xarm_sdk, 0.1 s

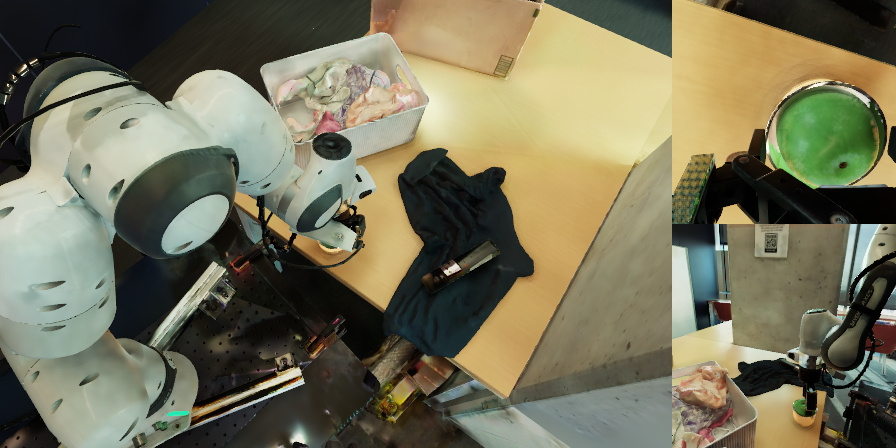R 489 55 70, 0 -1 -100, -51 86 0, 88. Camera 204 -289 1013, 29 34 -90, 76 -65 0
arm.set_servo_cartesian([488.6, 54.7, 70.0, -179.9, -0.4, -149.5])
arm.set_gripper_position(850)

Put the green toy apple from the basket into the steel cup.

arm.set_servo_cartesian([487.6, 55.6, 91.2, -179.9, -0.4, -149.8])
